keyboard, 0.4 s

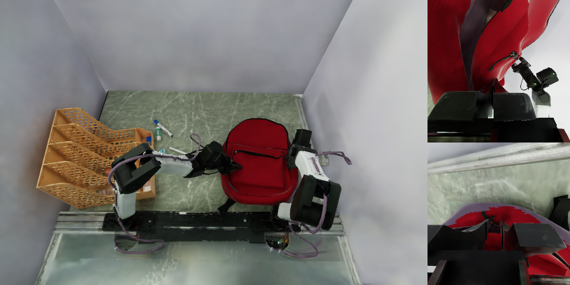R 393 898 452, 45 84 30, 1 33 -94, 26. L 138 872 410, 77 53 34, 37 -82 44, 0. Camera 960, 3 85 52, 100 -3 0

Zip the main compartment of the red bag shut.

R> a21 r47 s16 k8 q3 j5 x6 L> d6 r42 w7
